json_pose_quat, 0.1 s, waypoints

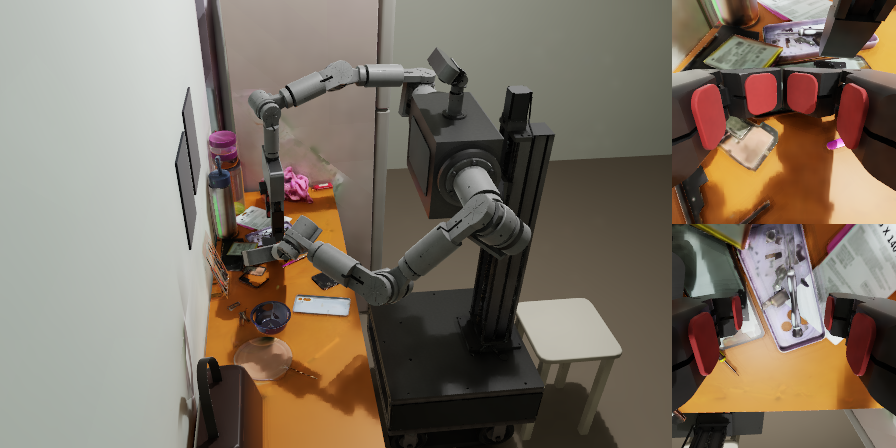R 523 -225 53, 2 -12 -99, 13 -98 13, 106. L 569 -111 20, 19 -78 -59, -98 -21 -3, 1. Camera 493 1561 1273, -8 -82 -56, -99 10 0
{"right": {"position": [0.523, -0.225, 0.053], "rotation": [0.063, 0.996, 0.066, 0.008], "gripper": 0.106}, "left": {"position": [0.569, -0.111, 0.020], "rotation": [0.272, 0.690, -0.567, 0.358], "gripper": 0.001}}

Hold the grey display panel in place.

{"right": {"position": [0.524, -0.227, 0.050], "rotation": [0.063, 0.996, 0.066, 0.006]}, "left": {"position": [0.570, -0.113, 0.019], "rotation": [0.269, 0.692, -0.567, 0.356], "gripper": 0.000}}
